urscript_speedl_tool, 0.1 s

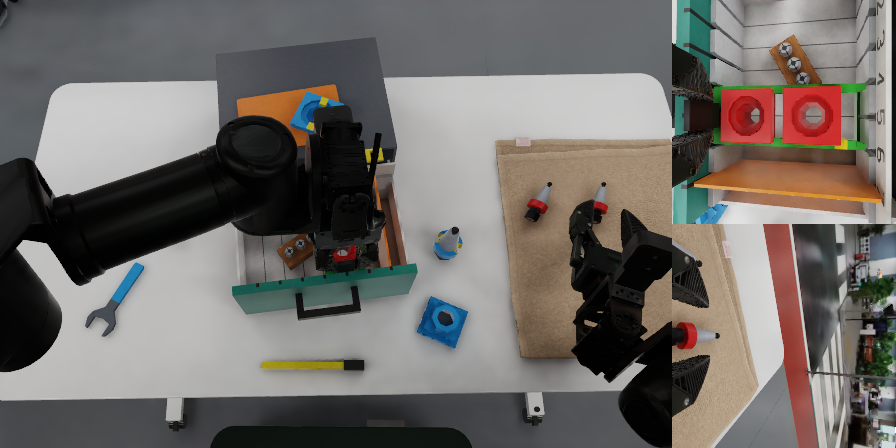R 420 763 346, 33 34 88, 93 0 -36, 45. L 7 729 242, 1 99 -11, 99 0 13, 26. Camera 850, -1 92 39, 100 1 0

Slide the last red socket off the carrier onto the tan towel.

speedl(in_tool([0.000, 0.000, 0.000, 0.00, 0.00, 0.00]), a=5) # right
rq_move(131) # right
speedl(in_tool([-0.011, -0.004, -0.140, 0.00, 0.00, 0.00]), a=5) # left
rq_move(255) # left
